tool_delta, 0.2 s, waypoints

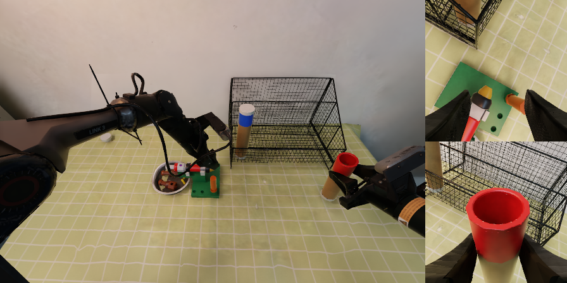R 311 379 251, -24 42 87, 90 -24 36, 41. L -17 416 324, 46 89 5, 42 -16 -89, 53. Camera 548, -2 73 69, 100 2 0

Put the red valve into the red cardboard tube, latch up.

R566484495502520449459 L449462477503477539495
